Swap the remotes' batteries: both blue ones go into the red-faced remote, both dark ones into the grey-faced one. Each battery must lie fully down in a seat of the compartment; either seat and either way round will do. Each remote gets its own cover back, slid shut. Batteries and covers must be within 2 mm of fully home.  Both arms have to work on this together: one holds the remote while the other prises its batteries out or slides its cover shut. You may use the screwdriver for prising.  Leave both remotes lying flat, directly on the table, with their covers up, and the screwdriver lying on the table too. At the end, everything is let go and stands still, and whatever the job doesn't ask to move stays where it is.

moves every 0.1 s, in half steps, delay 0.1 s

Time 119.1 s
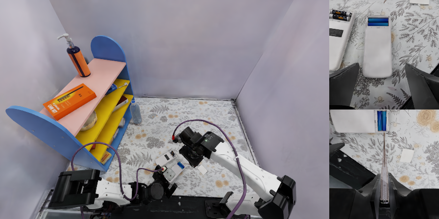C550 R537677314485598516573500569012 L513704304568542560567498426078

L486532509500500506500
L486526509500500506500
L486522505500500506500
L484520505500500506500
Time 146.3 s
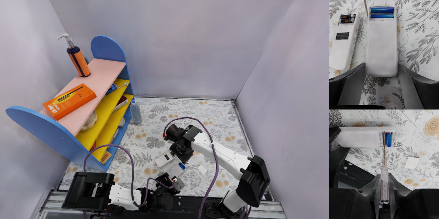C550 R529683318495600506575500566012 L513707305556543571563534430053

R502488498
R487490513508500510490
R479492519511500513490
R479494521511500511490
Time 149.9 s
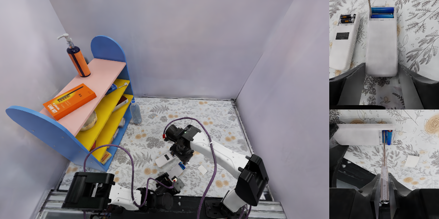C550 R529684318497600504575500567012 L513707305556543571563534430053

R492498506
R494498506
R494498506
R494498506
R494498506
R494498506
R494498506
R494498506
R494498506
R494498506
R494498506
R494498506
R494498506
R496498504
R496498504
R496498504
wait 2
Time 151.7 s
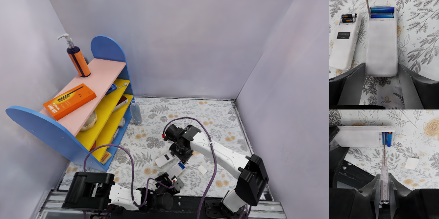C550 R528684318495600506575500567012 L513707305555543572563535431053

hold
R496500502502502502490
R490502506504502504490
R488506509
R489512511
R489516511
R489522513 L504500498
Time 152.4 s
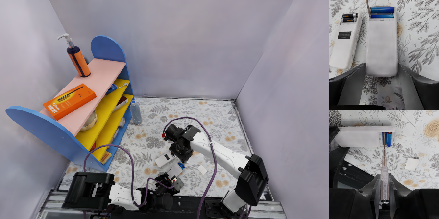C550 R528684319495600506575500567012 L512707305555543572563535431053

R489522513 L504498498
R489526513 L506500498
R489530511 L506500498
R489530511 L506500496
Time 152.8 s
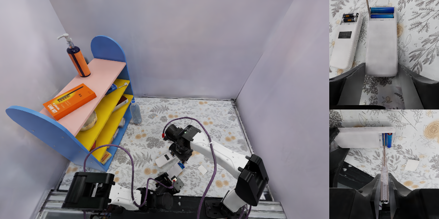C550 R527685319494600507575500567012 L512707305554543572563535431053

R490526508 L506500496
R490524508 L506500496
R490524508 L504500498
R492524508 L506498498
R492522508 L504498498
R492522508 L506500498
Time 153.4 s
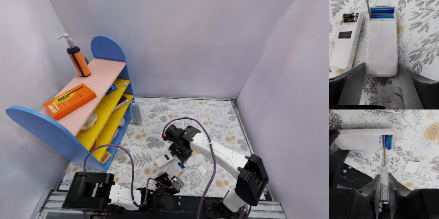C550 R527686319494600507575500567012 L512707305554543572564535431053

R492520506 L506500498
R492520506 L506498498
R492518506 L506498496
R492518506 L506500496
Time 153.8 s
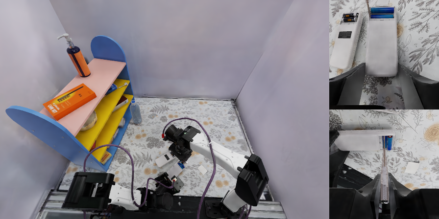C550 R527686319494600507575500567012 L512707305554543572564535431053

R492516506 L506498498
R494516506 L504498498
R494514506494500494490 L504498498
R496510504485500487490 L506498496
R492508506481500483490 L506500496
R492506508479500481490 L506500496
R492506508479500481490 L504498498
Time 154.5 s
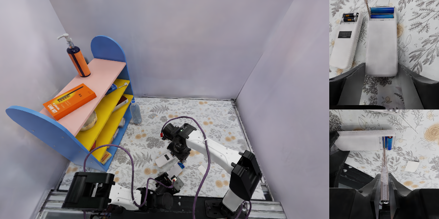C550 R526686321498600502575500567012 L512707305554543572564535432053

R492506506479500481490 L504498498
R492504506479500481490 L504498498
R494504506481500483490 L504498498
R492504506483500485490 L504498498
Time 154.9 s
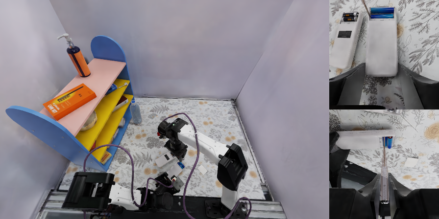C550 R524686322507600494575499566012 L512707305554543572565534432053

R492506506485500489490 L504498498
R490506508488498491490 L504498498
R492506508490498492490 L504498498
R494506506494498494490 L504498498
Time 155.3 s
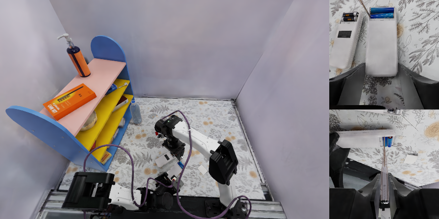C550 R523686324513598487575499566012 L512707305554543572565534432053

R496506504 L504498498
R496506502 L504498498
R496506502 L504498498
R496506502 L504498498
R496506504 L504498498
R496506504 L504498498
R496506504 L504498498
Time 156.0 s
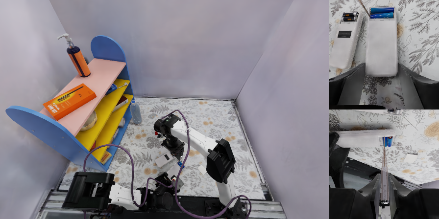C550 R523686324514598487575498566012 L512707305554543572565534432053

R498506502 L504498498
R498506502 L504498498
R498506502 L504498498
R500500500 L504498498
R502492498498500498490 L504498498
R504488498 L504498498
R504486496 L504498498
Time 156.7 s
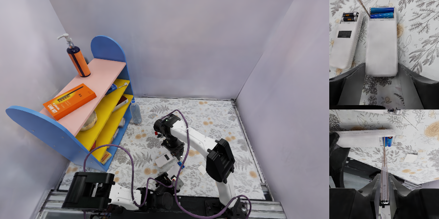C550 R523686324514598486575498567012 L512707305554543572565534432053

R504482496 L504498498
R506480494 L504498498
R506476494 L504498498
R506474494500500502490 L506498496
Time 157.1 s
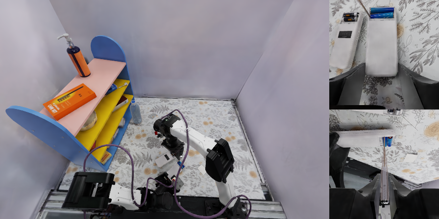C550 R523686324514598486575498567012 L512707306554543572564534432053

R511464487502500506490 L506498496
R517454481506500508490 L506498496
R523444475509500512490 L506500496
R527434469511500513490 L506500494
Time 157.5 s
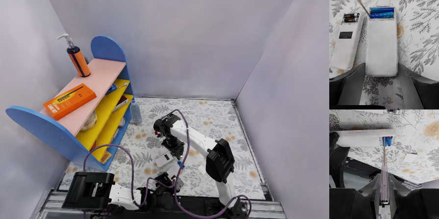C550 R523685324514598487575498567012 L512707306554543572563536432053

R523442473509500512490 L506500494
R521458477504500506490 L504500496
R527476471494500496490
R536486460487500489490 L492500506502494500490
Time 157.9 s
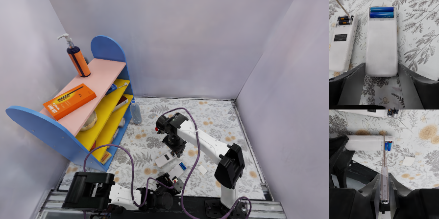C550 R521679326502600499575499566012 L514707304558543569561534428053

R540484456483500487490 L490498508502492500490
R542484454483500485490 L490498508502492500490
R540482458485500487490 L490498508502492500490
R538480460485500489490 L490498508502492500490
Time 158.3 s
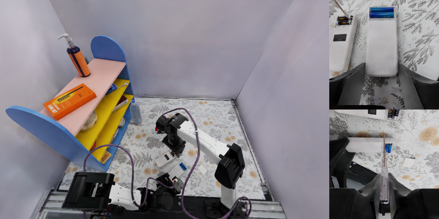C550 R522680325503600498575499566012 L514707304558543569561533428053

R532482464487500489490 L492500506502494502490
R525486473490500490490 L492500506
R519494481492500492490 L492500506
R511498489494500494490 L494498506
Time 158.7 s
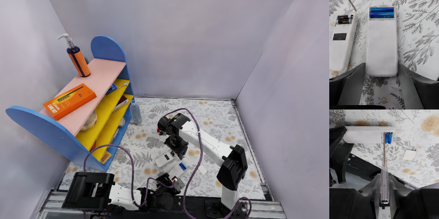C550 R524678322506600494575499566012 L514707304557543570562533429053

R506500494 L494500506
L494500506
L494500506
R498502504 L494500504
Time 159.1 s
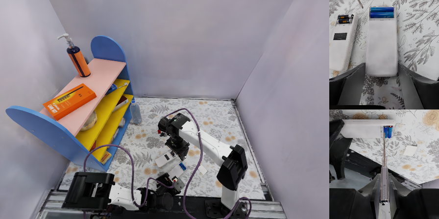C550 R526677320508599492575499566012 L514707304557544570562533429053

R498502504 L496500502
R498502504
R498502504
R498502504
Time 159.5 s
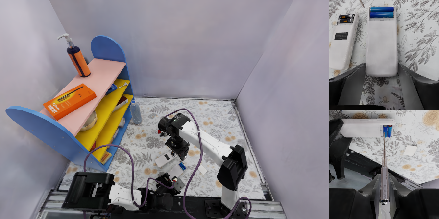C550 R526677320508599492575499566012 L513707304556543570562534430053

R498502504
R498502504
R498502504
R498502502
R498502502
R496486506508498508490 L502502500492502490490
R496468510515496515490 L502502500483502483490
R511466515525488527490 L502504500475502477490
R523466521534482536490 L502504500471502471490
R539478524538478540490 L504504498466502470490
R540490534540476542490 L506504498466504468490
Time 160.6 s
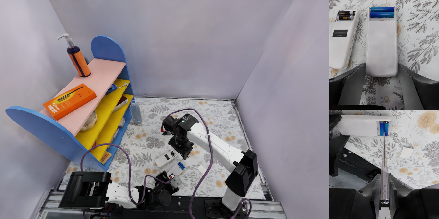C550 R531673321496600503571501570012 L512707305559545567565522428053

R534504544542470544490 L504506500468502470490
R531510551544466546490 L502506500471502471490
R531512557548462550490 L504504498477502479490
R531510563553458553490 L506504496483504485490
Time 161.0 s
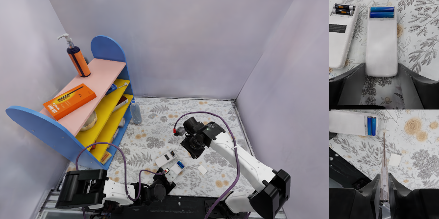C550 R542676323477596517564502577012 L511708306563545563568506427053

R533510568559454557490 L506502494490504490490
R532508573563450559490 L506502494492504492490
R532510579567448561490 L506502494492504492526
R530508583571446561490 L506502494492504492526
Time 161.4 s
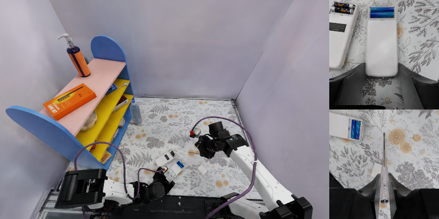C550 R554681330452582531555501583012 L511709306564546561567504426056

R530512583571448557490 L508498494494502492522
R528512579569452553490 L510496492496504494500
R522514575567454551490 L512484491498504490500
R517512569564456549490 L514470493499504488500
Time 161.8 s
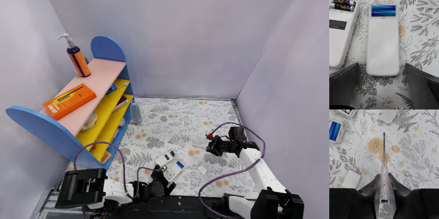C550 R565688340430559540545493589012 L511709307564546561568502427078

R513520557552464546490 L514458495501502484500
R512526547538472542490 L518446499501502480500
R502520536526482533490 L522436501503500476500
R497508530515488525490 L524432503505498474500
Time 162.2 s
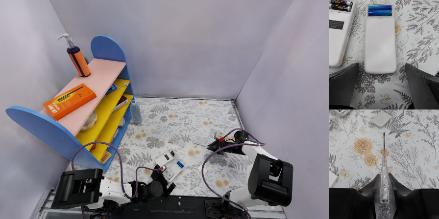C550 R570698346416540537536490593012 L511706305567545558566498425078

R487504515507492520490 L522432505505498474500
R487508511501494518490 L520432505505496476500
R486516503493496518490 L524420505505498470500
R486522501489498517490 L526410505504498466500
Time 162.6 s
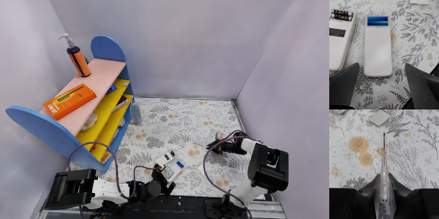C550 R569702347414537535534492594012 L512701305570540559566495425078

R488520503491498516490 L522430507499500480500
R490520504493500514490 L517454511492500496500
R490516506497500514490 L521466517486500509495
R490514506501500512490 L531462523483498513495
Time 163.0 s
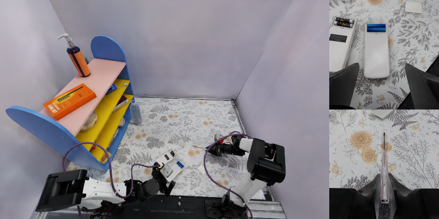C550 R569708345412536532534500594012 L512698306571542557565492425077

R490504506503500512490 L535462522481500515494
R492500506502500510490 L531470521479500519500
R492498504502500508490 L527484523477502525494
R492498504502500506490 L525490523475502527500
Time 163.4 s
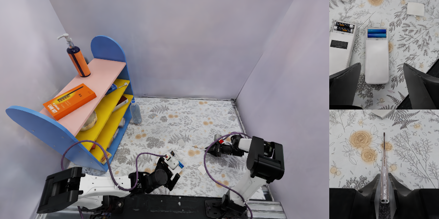C550 R568709346412534532534500594012 L516694310565555552566491425070

R492498502502500506490 L527488525475502529494
R492498502500500506490 L527484525475502527500
R492498498498500508490 L527482525475502527494
R492498496498500508490 L525482525477502529500
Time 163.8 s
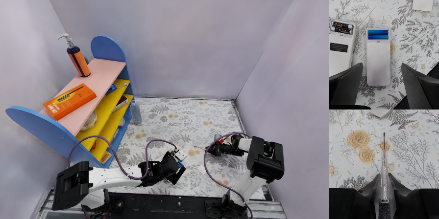C550 R568709347412534533534499594012 L520695314555572543567492426064

R494496496498500506490 L523484525477504529494
R496496498 L523484525477504531500
R496498498 L521484527479504529494
L519482527481504529500
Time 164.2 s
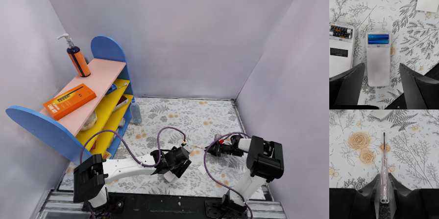C550 R568708347411532533534499594012 L524695318543585532569493428057

L515484523483506527495
L513486521483506525500
L511488519483506525500
L509490520485506525500
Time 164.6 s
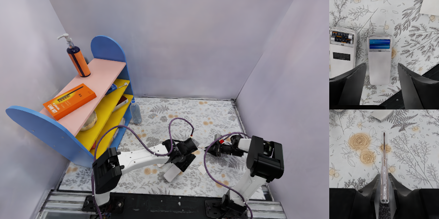C550 R568708347411532533535500594012 L527695321531592522569494428053

L513494521489506521500
L515500523491506516500
L511510519495504512500
L509518518496504510500
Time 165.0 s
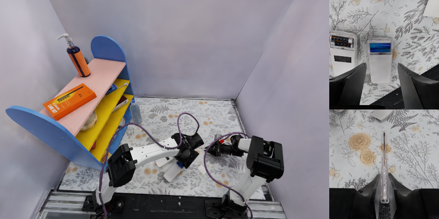C550 R568708346411532533535500594012 L529696323522596515569496428053

L503522512498504510500
L507524512500504508500
L509522514502504506500
L511524513502504504500
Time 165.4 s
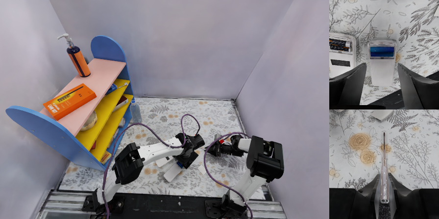C550 R568708346411532533535500594012 L528704323513599510569498428053

L513510515
L515496515506504498500
L517486517506504494500
L519482517508504494500
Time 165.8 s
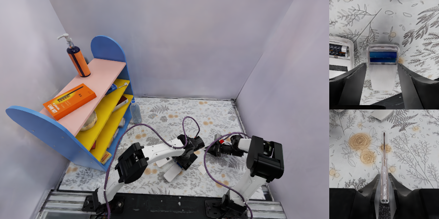C550 R568708346411532533535500594012 L527707322510599509569499428053

L519482517508504494500
L517482517508504494500
L515486515506502494500
L506494510
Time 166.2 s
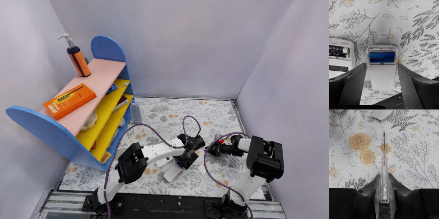C550 R568708346411532533535500594012 L529705323513599510568499427053

L504496508
L504498506
L504498506
L502500504
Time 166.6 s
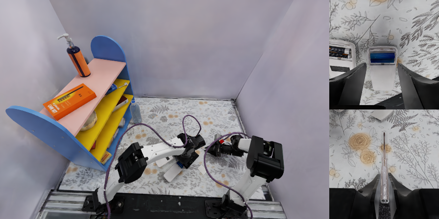C550 R568708346411532533535500594012 L529705324513599510568498426053

L502500502
hold
hold
hold
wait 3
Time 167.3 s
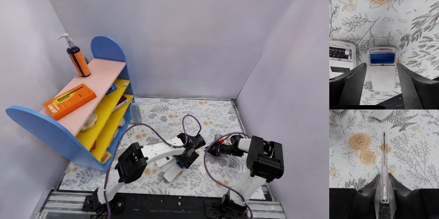C550 R568708346411532533535500594012 L530705324514598511568498427053

hold
L502500502
L506500504
L506500504
L504502502
L498504500
L496504498
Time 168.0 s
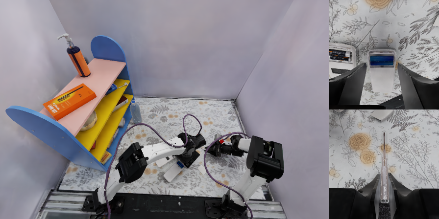C550 R568708346411532533535500594012 L531705325515598511568498427053

L496504498
L496504498
L496504498
L496502498
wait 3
